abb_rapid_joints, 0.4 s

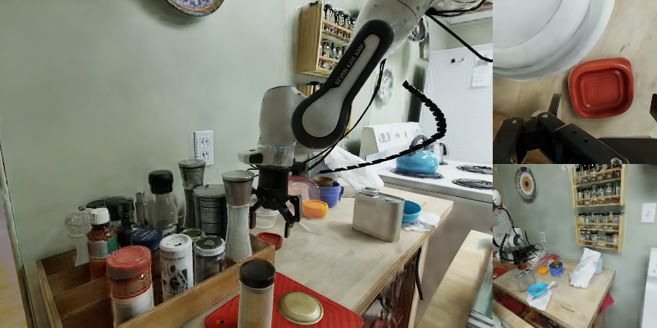R joints 21 24 14 -126 -1 151 -76, 453 337 27, -3 9 -100, -94 -34 0, 87. Camera 56 772 321, 73 -65 -20, -67 -75 1
MoveAbsJ [20.8,24.0,14.0,-125.8,-0.9,151.5,-76.3], vmax, fine, tool0;
g_MoveTo 87.4;

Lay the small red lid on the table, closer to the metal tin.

MoveAbsJ [21.0,25.9,13.4,-124.9,-1.4,152.5,-76.3], vmax, fine, tool0;
g_MoveTo 87.6;
